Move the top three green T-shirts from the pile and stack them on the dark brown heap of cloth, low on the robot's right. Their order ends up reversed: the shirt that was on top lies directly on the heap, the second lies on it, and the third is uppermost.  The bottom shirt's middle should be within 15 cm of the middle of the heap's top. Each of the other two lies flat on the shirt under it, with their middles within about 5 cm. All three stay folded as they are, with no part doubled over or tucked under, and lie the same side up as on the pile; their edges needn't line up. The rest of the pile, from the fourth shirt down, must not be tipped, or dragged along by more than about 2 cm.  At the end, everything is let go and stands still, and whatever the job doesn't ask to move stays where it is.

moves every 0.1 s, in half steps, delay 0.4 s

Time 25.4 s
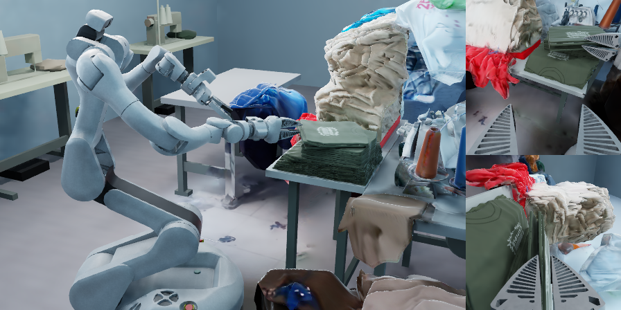C520 R566657765581515557517402501021e444637648 L499658803575566501500502400120e364626831 E500530

R501484462499500536500
R509486460499502536500
R511486460499502536500
R509486462501500536500
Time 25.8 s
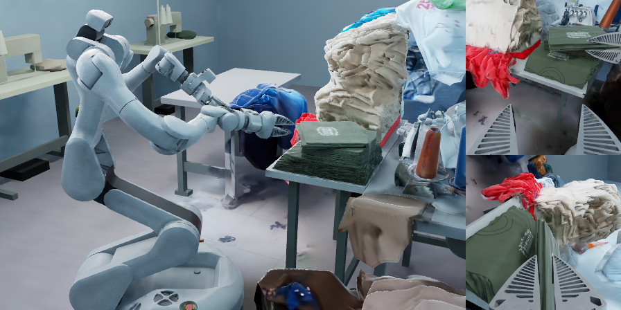C520 R559656763576530558537407501026e445634643 L499658803575566501500502400120e364626831 E500530

R513486458501500536500
R513486460499500536500
R513484460499500534500
R511482468501500532500
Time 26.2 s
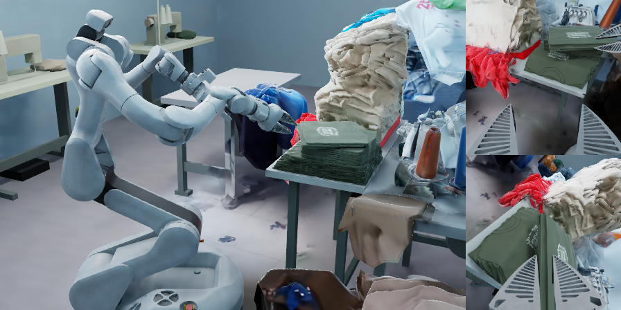C520 R560655755565550557561420501026e451626641 L499658803575566501500502400120e364626831 E500530

R510486474500500526500
R510486480500500522500
R506490490500500512500
R504490492500500508500
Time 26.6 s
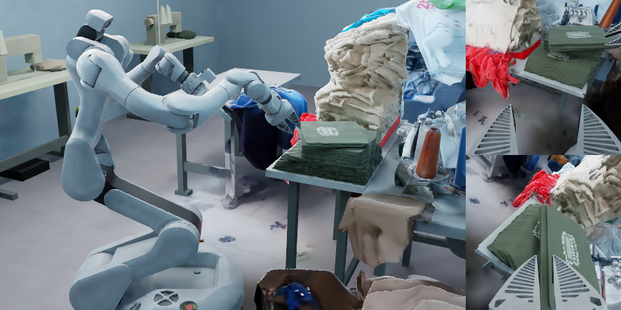C520 R562654747550566556580439500026e458617642 L499658803575566501500502400120e364626831 E500530

R498496492500498510500
R504494492500498510500
R504494494500500510500
R502494494500500510500
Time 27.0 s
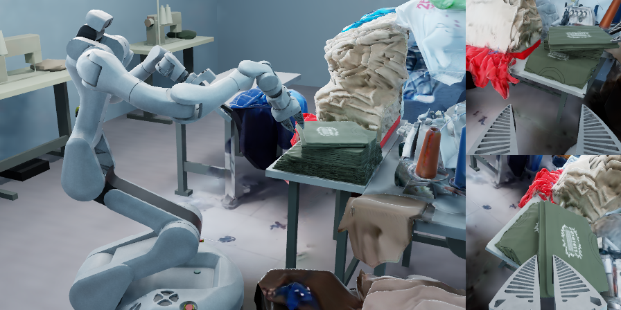C520 R563652742541572556587451499026e462611645 L499658803575566501500502400120e364626831 E500530

R500496494500498510500
R500496494500498508500
hold
hold
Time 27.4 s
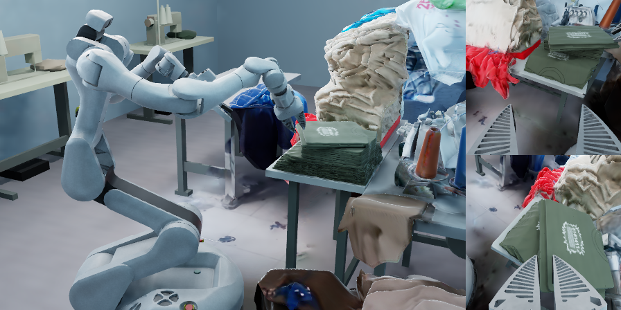C520 R564652740535575556591458499026e463607647 L499658803575566501500502400119e364626831 E500530

R498502502
R498504502
R498504502
hold
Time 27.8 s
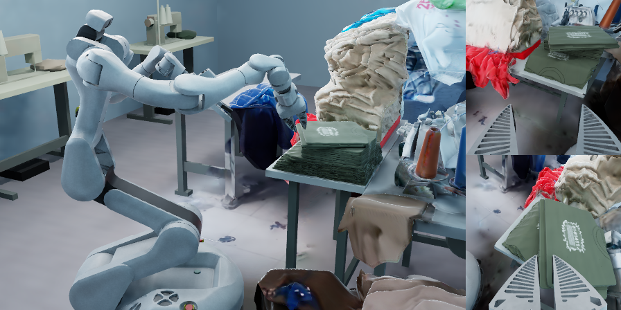C520 R564651739532576556592462499026e465605649 L499658803575566501500502400119e364626831 E500530

hold
hold
R506508516500500496500
R512514530500500492500
